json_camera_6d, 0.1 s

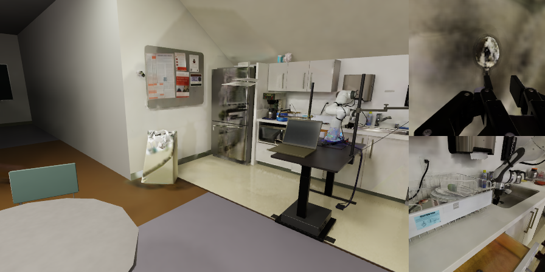R 2021 -59 3184, -19 93 31, -89 -29 34, 29. Camera 587, 0 -97 -23
{"arm": {"position": [2.021, -0.059, 3.184], "rotation": [-0.405, 0.210, -0.890, -0.895, -0.291, 0.339], "gripper": 0.029}}

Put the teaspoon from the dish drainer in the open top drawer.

{"arm": {"position": [2.027, -0.031, 3.199], "rotation": [-0.423, 0.204, -0.883, -0.889, -0.284, 0.361], "gripper": 0.028}}
